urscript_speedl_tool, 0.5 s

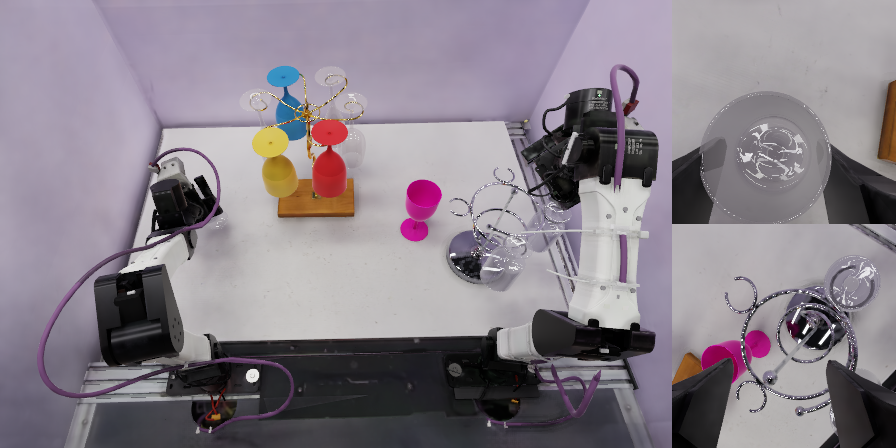R 375 600 475, 35 77 54, 52 32 -79, 71. L -352 832 589, -12 48 87, 94 -23 26, 69. Camera 954, -2 84 53, 100 2 0

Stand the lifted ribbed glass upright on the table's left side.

speedl(in_tool([0.010, 0.042, 0.062, -0.32, 0.08, -0.08]), a=5) # right
rq_move(54) # right
speedl(in_tool([0.009, -0.073, 0.079, 0.15, -0.02, 0.22]), a=5) # left
rq_move(178) # left
